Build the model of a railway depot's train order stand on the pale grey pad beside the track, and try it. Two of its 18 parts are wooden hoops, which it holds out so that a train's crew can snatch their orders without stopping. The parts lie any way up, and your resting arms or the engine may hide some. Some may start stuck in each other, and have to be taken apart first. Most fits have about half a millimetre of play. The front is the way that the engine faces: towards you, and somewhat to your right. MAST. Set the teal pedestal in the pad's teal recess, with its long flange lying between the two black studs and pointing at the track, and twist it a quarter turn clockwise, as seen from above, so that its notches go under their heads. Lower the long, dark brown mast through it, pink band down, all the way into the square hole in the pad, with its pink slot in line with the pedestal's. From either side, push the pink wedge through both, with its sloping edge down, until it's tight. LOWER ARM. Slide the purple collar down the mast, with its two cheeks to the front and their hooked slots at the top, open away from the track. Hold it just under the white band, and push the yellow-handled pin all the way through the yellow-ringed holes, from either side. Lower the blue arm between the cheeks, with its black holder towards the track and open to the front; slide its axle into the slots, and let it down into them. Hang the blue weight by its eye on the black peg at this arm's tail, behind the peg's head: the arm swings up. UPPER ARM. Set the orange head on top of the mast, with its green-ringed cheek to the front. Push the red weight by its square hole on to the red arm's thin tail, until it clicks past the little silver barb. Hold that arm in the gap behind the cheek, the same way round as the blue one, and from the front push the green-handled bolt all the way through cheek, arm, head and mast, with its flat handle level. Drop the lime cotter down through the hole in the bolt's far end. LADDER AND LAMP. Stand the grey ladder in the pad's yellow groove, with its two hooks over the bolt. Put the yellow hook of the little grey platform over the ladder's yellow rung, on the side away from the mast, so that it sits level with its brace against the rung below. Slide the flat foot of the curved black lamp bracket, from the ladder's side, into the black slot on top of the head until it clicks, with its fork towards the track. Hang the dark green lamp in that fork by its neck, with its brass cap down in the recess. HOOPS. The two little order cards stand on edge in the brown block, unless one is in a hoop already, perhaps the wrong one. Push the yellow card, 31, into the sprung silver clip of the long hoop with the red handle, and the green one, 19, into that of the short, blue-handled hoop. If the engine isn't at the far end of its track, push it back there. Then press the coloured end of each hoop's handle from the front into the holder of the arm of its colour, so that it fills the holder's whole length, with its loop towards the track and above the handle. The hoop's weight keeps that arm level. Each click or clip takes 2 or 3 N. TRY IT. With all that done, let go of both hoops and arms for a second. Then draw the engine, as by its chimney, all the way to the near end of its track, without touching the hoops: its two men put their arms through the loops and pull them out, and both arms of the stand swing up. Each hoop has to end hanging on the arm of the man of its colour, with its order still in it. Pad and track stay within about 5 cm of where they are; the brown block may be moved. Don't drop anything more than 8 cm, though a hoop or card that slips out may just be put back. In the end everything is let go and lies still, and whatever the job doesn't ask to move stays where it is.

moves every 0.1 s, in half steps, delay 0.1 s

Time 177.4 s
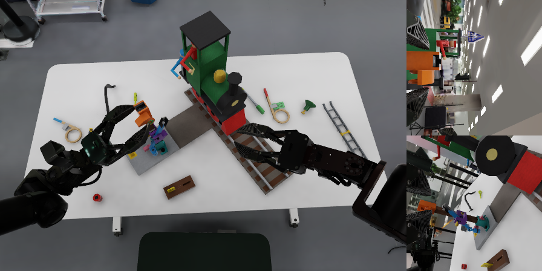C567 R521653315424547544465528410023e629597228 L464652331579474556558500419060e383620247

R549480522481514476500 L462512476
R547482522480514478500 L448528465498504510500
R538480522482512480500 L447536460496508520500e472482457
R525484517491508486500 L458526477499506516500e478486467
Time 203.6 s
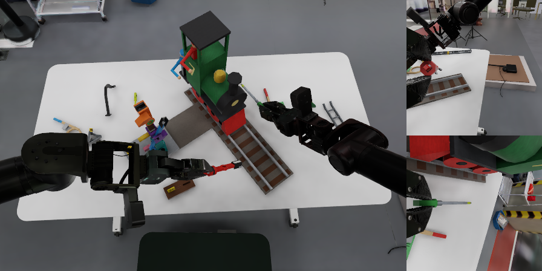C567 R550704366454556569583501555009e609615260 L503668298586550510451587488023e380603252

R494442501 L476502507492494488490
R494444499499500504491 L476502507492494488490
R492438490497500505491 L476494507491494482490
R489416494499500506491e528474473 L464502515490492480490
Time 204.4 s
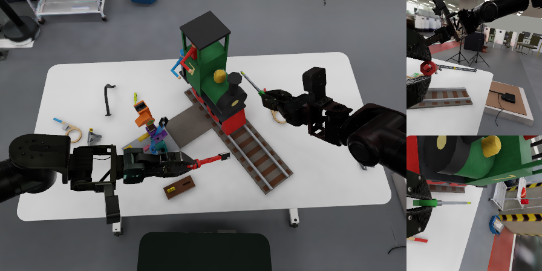C567 R547682363450556566583509555009e617605253 L493667302594530514474593475023e378605247

R492436498 L476502509492494488490
R495442497499500504491 L478502508492494488490
R492436490495500505491 L474494507491494482490
R489416494498500508491 L467500514490492480490
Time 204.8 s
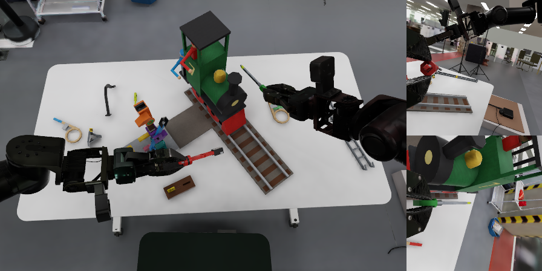C567 R545670361448556565583513554009e620600251 L488667304597520517486594469023e378607246

R492438498 L480502508493494486490
R490446490498500508491 L480502508493494486490
R482440478494500511491 L474494509491494482490
R478424479493500513491 L467500514490492480490
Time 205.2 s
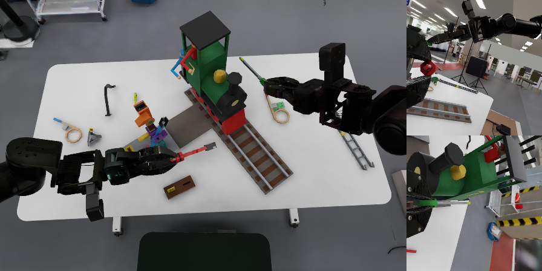C567 R543659359445554564582520554009e622596248 L483666306597509520499593464023e378609246

R486446489496500507491 L480500508493496486490
R480454479496500511491e507500487 L478502506493496486490
R469456463488500518491e508502483 L471496510490492480490
R463452460487500522491 L467502514490492480490
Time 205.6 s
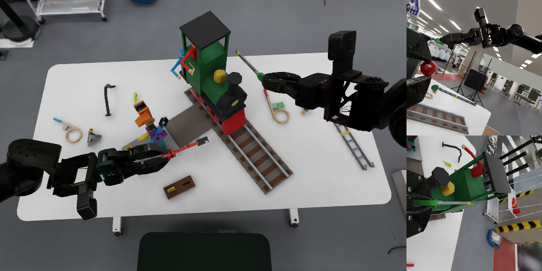C567 R539648354440553561580530552009e623594246 L477665308597498524512590459023e380612248

R460462457487500524491 L465500513488492477490
R455472450485500525491 L460498514487490475490
R466484458486500520491 L469502512490492482490
R466490458486500520491 L469502512490494480490
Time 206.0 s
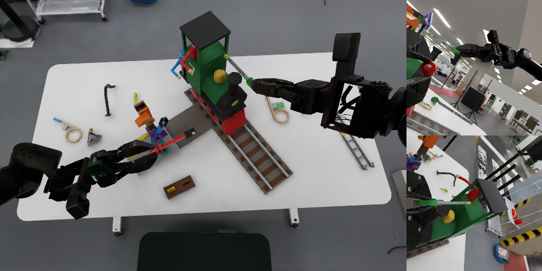C567 R530641345432548555573548548009e625594243 L469665311594485531529583453023e383617250

R459492453485502525491 L462496515489492473490
R466498458488500520491 L471502512491492482490
R464504456486500520491 L472502519493494486490
R457502450483500525491 L463496529493496484490
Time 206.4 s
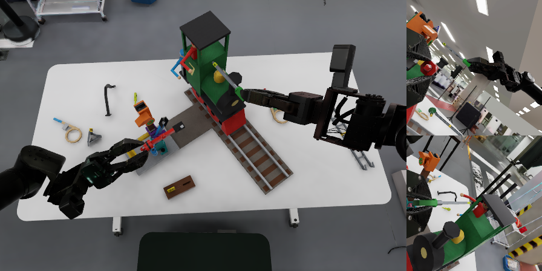C567 R523639337425542552565563542009e626595240 L463664313589473537544575450023e387622252

R463506454486498520491 L470500527496496489490
R466508456486500520491 L480500527
R457502450483500525491 L479498530
R463508454486498520491 L484496527
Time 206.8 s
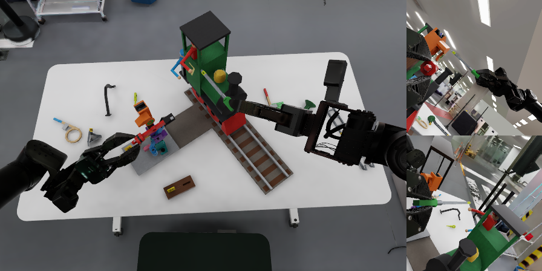C567 R515638329419534548553577535009e626596238 L457664318586469540549570448023e393626255

R465508454486498520491 L495496515
R458504448482500527491 L502498502
R463508454486500520491 L500496502
R463514454486500520491 L500496502
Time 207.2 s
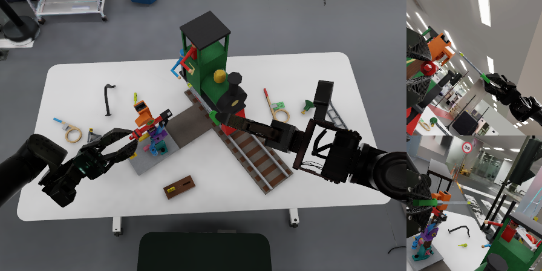C567 R507639320414525545540588527009e626599237 L455664321586469540549571449023e396628258

R455512450483500525491
R459518451483496521491
R461522453486496520491
R459524453485500523491
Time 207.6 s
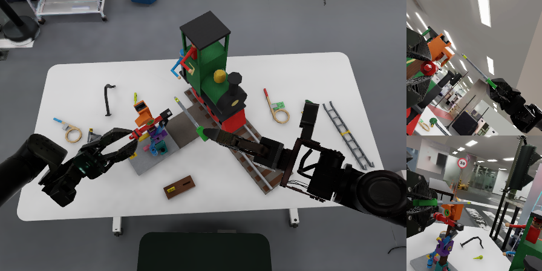C567 R500641312411516543526595518009e625603238 L455664321586469540549570449023e396627258

R459528449483498521491e489542502
R464536456484498517491e487546503
R470538465489500516491
R472542468489500514491
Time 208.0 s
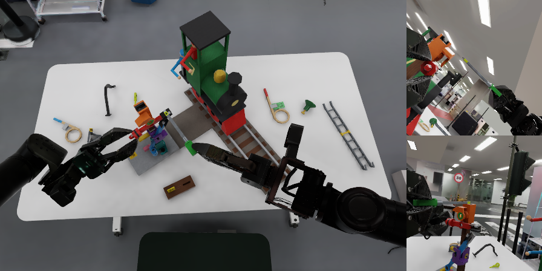C567 R494646305410507542512599509009e623610239 L455664321586469540549570449023e396627258

R477538473491498513491
R480528478494498509491
R488518487
R487512493497500504491
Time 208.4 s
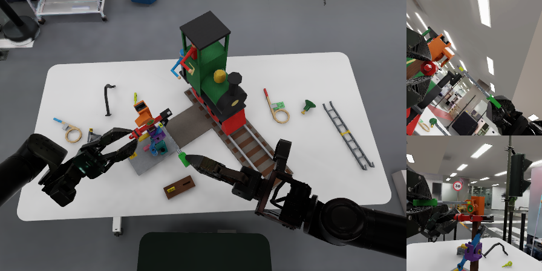C567 R490652301409503542505600504009e621615240 L455664321586469540549570449023e396627258

R486510499497500504491
R484512499
R486510499497498504491
R488510500
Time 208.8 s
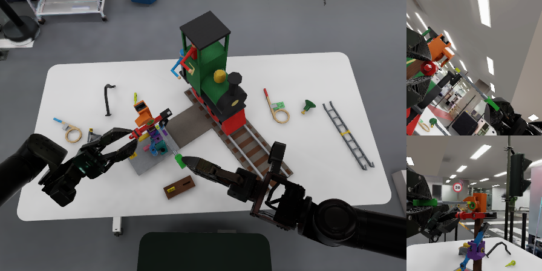C567 R487654301409502542503600503009e619618241 L455664321586469540549570449023e396627258

R486510499497500504491
R488508500
R492506498
R496502497
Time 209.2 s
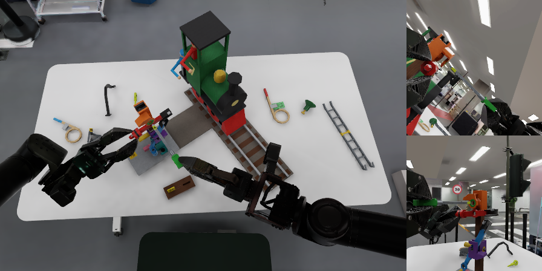C567 R485656301409501542501600501009e618620243 L455664321586469540549570449023e396627258

hold
hold
R496500497
hold
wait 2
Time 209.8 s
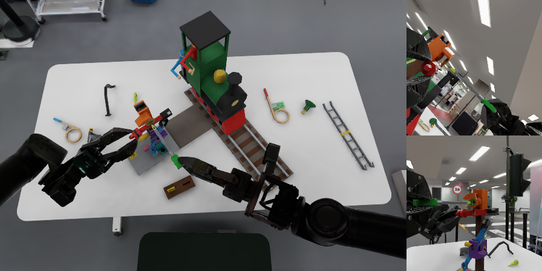C567 R485656301409501542501600501009e617620243 L455664321586469540549570449023e396627258

hold
L500498500
L498494500500498498490
L498488498
L498488498
L498484500
L498482500
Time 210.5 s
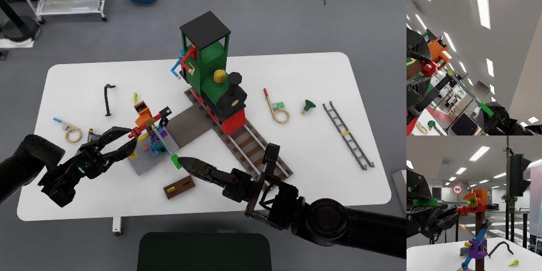C567 R485656301409501542501600501009e617620243 L456661321585468541550570449023e394626257

L498480500
L498480500
L498488500
hold
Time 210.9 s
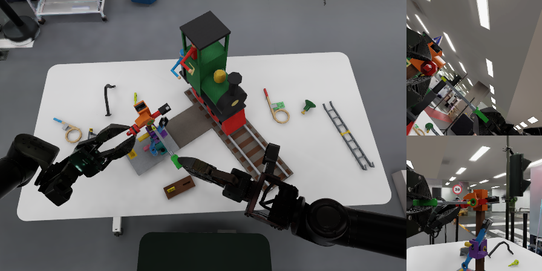C567 R485656301409501542501600501009e617621243 L455657321585468541551570449023e391623255

hold
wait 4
R499498506500500502491
R496498511499498504491
R492500517
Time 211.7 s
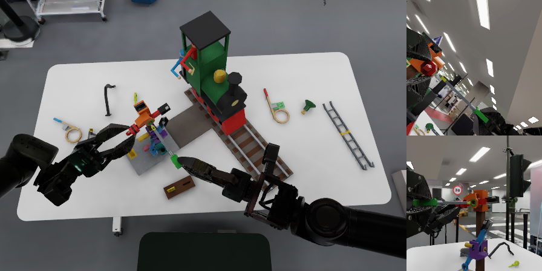C567 R485656301409500541500600501009e617621243 L455657321585468541550570449023e390623255

R492498521
R490496518
R490498518
R493498513
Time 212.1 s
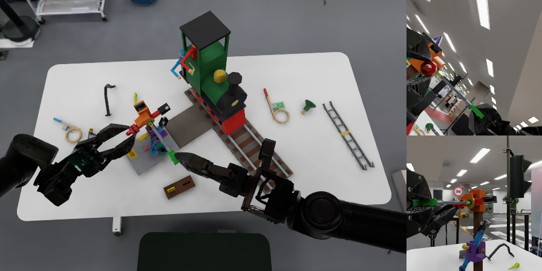C567 R483656304409499541499600501009e615622245 L455657321585468541550570450023e390623255

R496500511
R493500513
R493498513
R492498511
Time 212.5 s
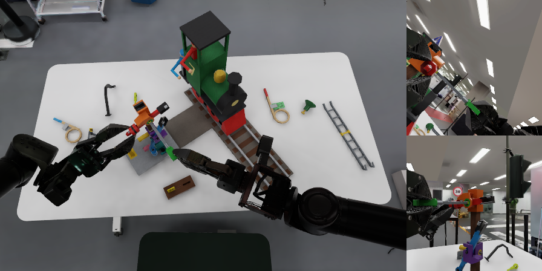C567 R482656306409499541499600501009e614623247 L455657321585468541550570450023e390623255

R491498513
R492498511
R496498507
hold
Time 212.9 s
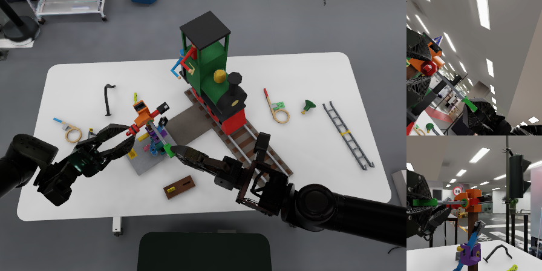C567 R480656308409499541499600501009e613623248 L455657321585468541550570450023e390623255

hold
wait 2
R494500511
R486500518
R483498523
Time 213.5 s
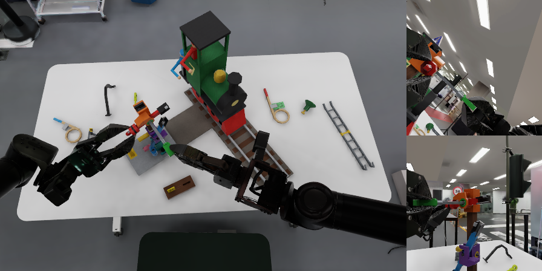C567 R479656309409499541499600501009e612624249 L455657321585468541550570450023e390623255

R483498523
R483498523
R483500523
R483500523498502500491
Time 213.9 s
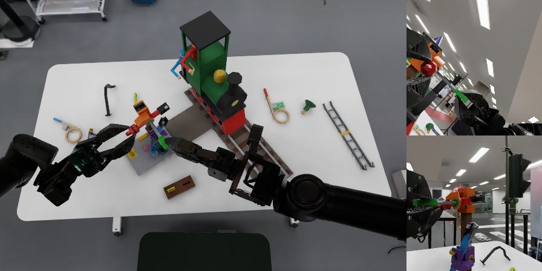C567 R476656314409499541499600501009e609625253 L455657321585468541550570450023e390623255

R483498521
R483498521
R483500523
R485500521
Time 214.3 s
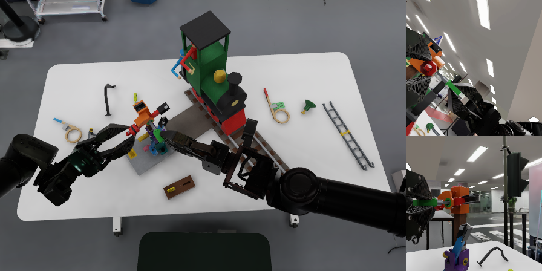C567 R473655318409500542500600500009e606626255 L455657321585468541550570450023e390623255

R488500518
R492500511
R494500509
R492500509
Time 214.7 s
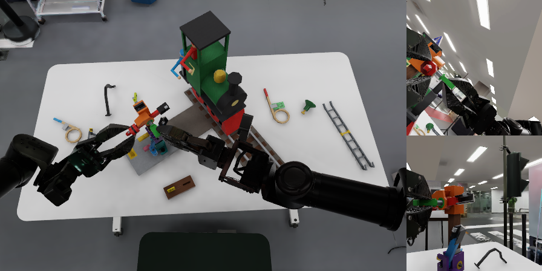C567 R471655321409500542500600500009e603627258 L455657321585468541550570450023e390623255

R492500509
R492500509
R492500511
R492500511
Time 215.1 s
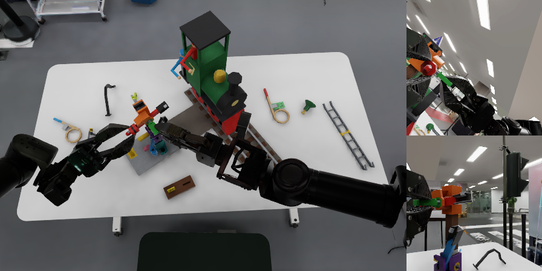C567 R470655323409500542500600500009e602627259 L455657321585468541551570450023e390623255

R494500507
hold
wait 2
R500500500500500500514 L500500500500500500514
R500500498500500500514 L500500500500500500514
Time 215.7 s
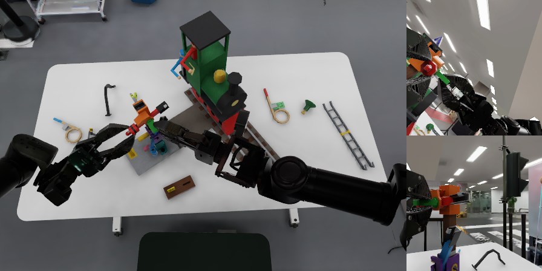C567 R469655324409500542500600500009e601627260 L455657321585468541551570450023e390623255

R500500500500500500512 L500500500500500500512
R500500500500500500505 L498500502502498500506
hold
hold
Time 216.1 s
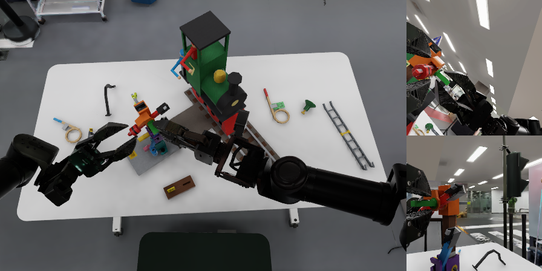C567 R469655324409500541500600500021e601627260 L456657321585468541550570450035e390623255

hold
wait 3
R513500495 L480508490
R525500489 L457516479
R545502481 L446528487490494500500
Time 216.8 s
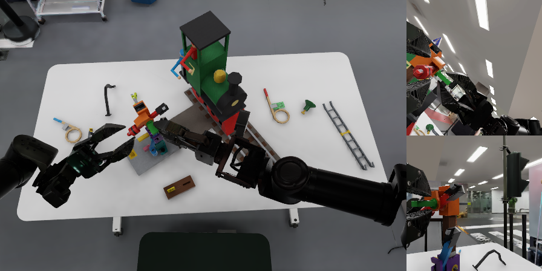C567 R470655323409499541499600500021e602627259 L453658319585467541551570451035e390623254

R558504475 L445530501482488498500
R540506484 L463528521474482497500
R516506493 L482524537470476498500
R499502494 L494522540468476497500
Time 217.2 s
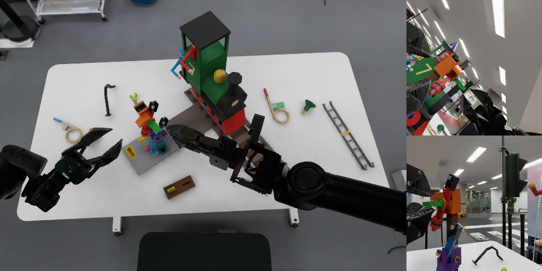C567 R478655321409499542499600500021e608624255 L444663322580472554558563447035e389624252

R501502496 L492522537468478497500
R500504498 L494520540468478496500
L493516542468476496500
L496518540468478496500
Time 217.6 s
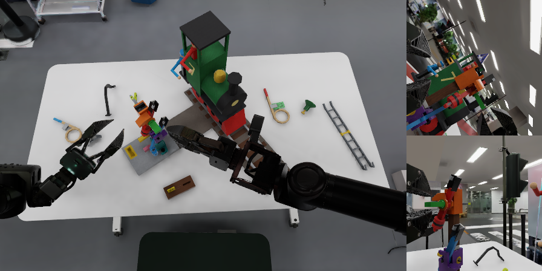C567 R478655320409499541499600500021e608624255 L442668331568485572568549446035e383617250

L496516540470478496500
L495520542470476496500
L497520542470476496500
L497522542470476496500
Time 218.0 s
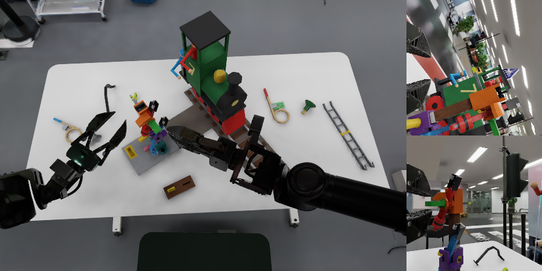C567 R478655320409499541499600500021e608624254 L441673340554501584579536449035e380610249

L497522542471478494500
L497526542471478494500
L497528542470476496500
L504530542470478496500
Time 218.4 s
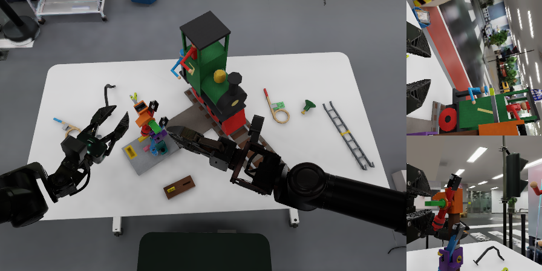C567 R478655320409500541499600500021e608624254 L438679349538519590588523458035e379605250

L503530544471478494500
L503534546471478494500
L503536546471478494500
L505538546470478496500
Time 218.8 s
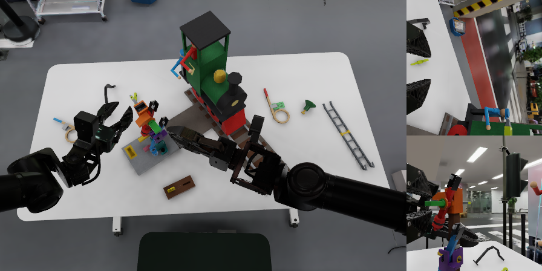C567 R478655320409500541499600500021e608624254 L437688357523539589595512470035e383602256

L502538547472478496500
L502538547472478496500
L499540547470476496500
L501538547472478496500
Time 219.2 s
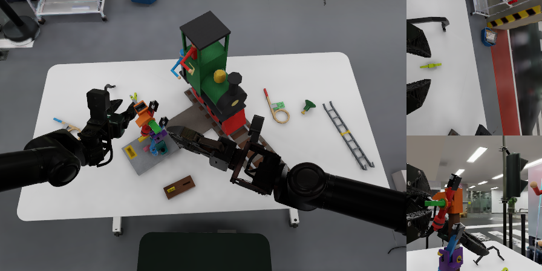C567 R478655320409500541499600500021e608624254 L436698365509558581599504486035e389601264

L503532544478482496500
L503526533484486497500
L503524523490492498500
L504520521494496499500
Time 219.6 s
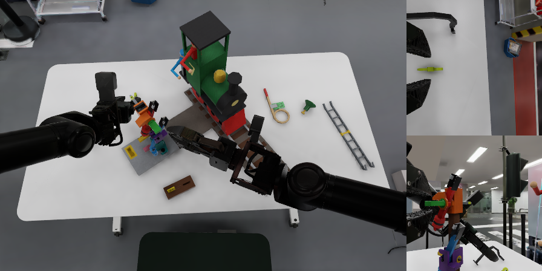C567 R478655320409500541499600500021e608624254 L435704373501569572600501497035e398602271

L503520517
L503514515
L502512511498498500500
L502512511
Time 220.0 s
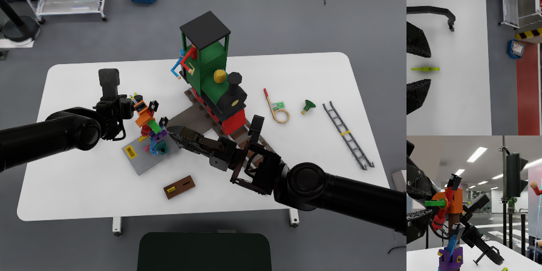C567 R478655320409500541499600500021e608624254 L435708376500570571600501499035e402604274

L504512511496500499500
L504512509
L502506511
L503504505
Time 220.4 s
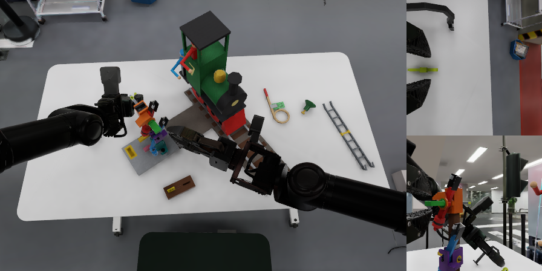C567 R478655320409500541499600500021e608624254 L435710378500572570600501500035e404606275

L502502500
L504502499
L504502499
L504500501
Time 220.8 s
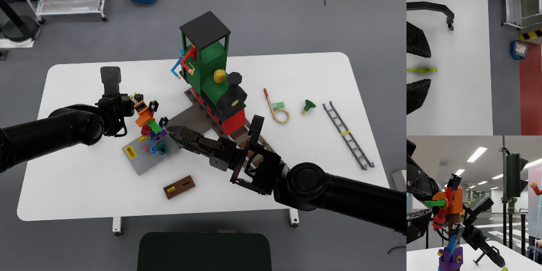C567 R478655320409500541499600500021e608624254 L435710378500572570600501500035e405606275

L504500501
hold
hold
hold
L500508508500498500485
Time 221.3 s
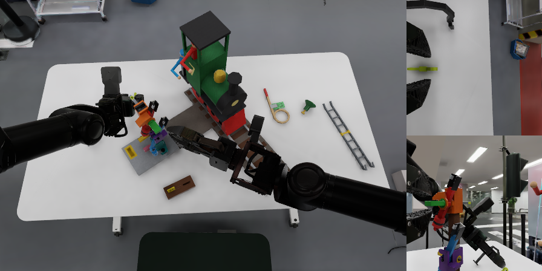C567 R478655320409500541499600500021e608624254 L435710378500572569600500499035e405606276

L501516515500500500485
L503518513500500500488
L500516510500500502495
L501510506
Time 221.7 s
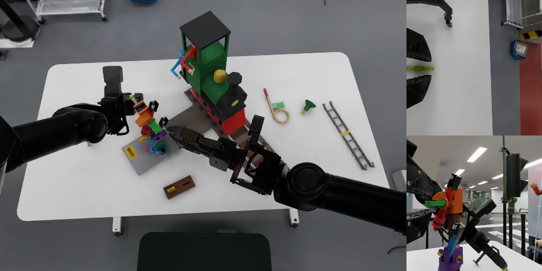C567 R478655320409500541499600500021e608624254 L436713381500572570600500500022e408608277

L501510506
L498512508
L500512508
L500510508
